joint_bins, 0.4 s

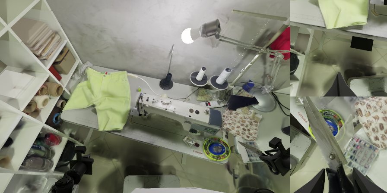R joints 7 -102 61 113 -65 1 -2, 250 -505 266, 37 19 -91, 53 -84 4, 39. L joints -49 19 9 -116 17 28 5, 264 347 195, 65 -6 -76, -8 -100 1, 0. Torso joints -45. Base. Head 0 60. Camera 161 59 990, 50 0 -87, -1 -100 0

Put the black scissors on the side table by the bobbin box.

128 128 137 83 94 150 154 100 129 124 130 128 122 130 133 0 128 128 128 128 128 128
